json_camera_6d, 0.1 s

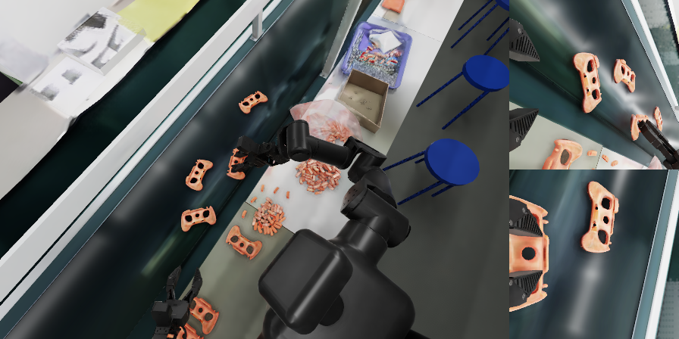R -80 -35 1029, -63 13 76, 21 -92 34, 43. L -241 369 862, 5 -56 83, 100 6 -2, 59. Camera 1018, 0 -34 -94
{"right": {"position": [-0.080, -0.035, 1.029], "rotation": [-0.746, -0.373, -0.552, 0.210, -0.918, 0.336], "gripper": 0.043}, "left": {"position": [-0.241, 0.369, 0.862], "rotation": [0.035, -0.828, -0.560, 0.998, 0.055, -0.019], "gripper": 0.059}}

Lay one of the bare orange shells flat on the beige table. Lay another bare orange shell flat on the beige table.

{"right": {"position": [-0.082, -0.038, 1.021], "rotation": [-0.742, -0.373, -0.556, 0.211, -0.918, 0.335], "gripper": 0.028}, "left": {"position": [-0.234, 0.334, 0.872], "rotation": [-0.001, -0.829, -0.560, 1.000, -0.003, 0.002], "gripper": 0.060}}
